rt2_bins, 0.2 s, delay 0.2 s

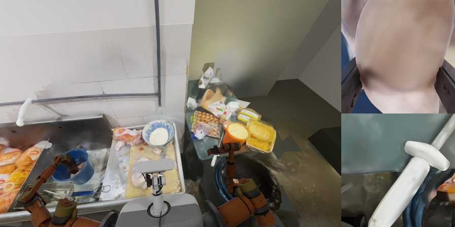R 423 -449 31, 27 1 -96, 0 -100 0, 84. L 510 813 -140, 12 -2 -99, -82 -56 -8, 41. Camera -60 -57 1151, 66 -4 -75, -10 -99 -3

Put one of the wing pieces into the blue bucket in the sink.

0 128 128 128 128 128 128 0 128 128 125 128 128 128 144
